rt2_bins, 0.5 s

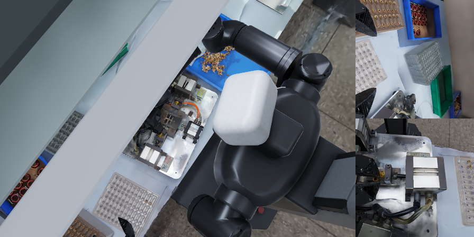R 332 73 114, -32 16 -93, 94 16 -30, 9. L 271 454 249, 76 -30 -58, -36 -93 1, 92. Camera 137 210 1288, 13 -19 -97, -83 -55 0

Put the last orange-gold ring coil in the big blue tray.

0 128 124 137 128 128 129 255 128 128 128 128 128 128 0
